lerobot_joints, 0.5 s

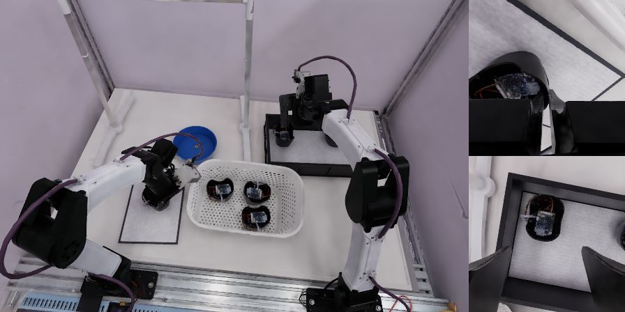R joints 15 117 102 -29 0 0, 524 -162 165, 69 18 -70, 26 -97 0, 78. L joints -18 85 51 -48 5 34, 227 235 55, 10 -14 -98, -79 -61 1, 4. Camera -128 1 874, 56 3 -83, 9 -100 3
{"right_j1.pos": 15.1, "right_j2.pos": 117.0, "right_j3.pos": 101.7, "right_j4.pos": -28.7, "right_j5.pos": -0.3, "right_j6.pos": 0.2, "right_grip.pos": 90, "left_j1.pos": -18.4, "left_j2.pos": 85.2, "left_j3.pos": 50.8, "left_j4.pos": -47.8, "left_j5.pos": 4.8, "left_j6.pos": 33.8, "left_grip.pos": 5}

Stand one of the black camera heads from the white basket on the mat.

{"right_j1.pos": 15.1, "right_j2.pos": 117.0, "right_j3.pos": 101.7, "right_j4.pos": -28.7, "right_j5.pos": -0.3, "right_j6.pos": 0.2, "right_grip.pos": 89, "left_j1.pos": -18.3, "left_j2.pos": 84.9, "left_j3.pos": 50.7, "left_j4.pos": -47.4, "left_j5.pos": 4.9, "left_j6.pos": 33.9, "left_grip.pos": 27}
